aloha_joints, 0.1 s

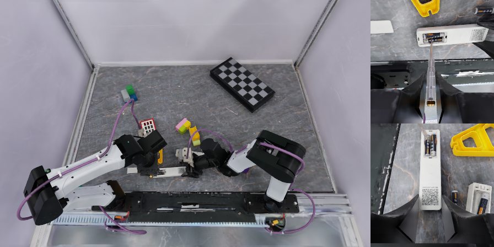R joints 56 102 27 42 -34 -19, 132 47 21, -8 89 -45, 100 9 -1, 36. L joints -52 63 44 -61 -6 -54, 98 158 101, 18 -9 -98, 4 -99 10, 13. Camera -161 7 953, 49 3 -87, 1 -100 -3
[-0.907, 1.091, 0.772, -1.064, -0.098, -0.949, 0.16, 0.983, 1.786, 0.478, 0.731, -0.590, -0.338, 0.43]

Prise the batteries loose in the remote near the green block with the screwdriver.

[-0.719, 1.260, 0.870, -1.107, 0.074, -0.766, 0.00, 0.983, 1.786, 0.478, 0.731, -0.591, -0.338, 0.30]
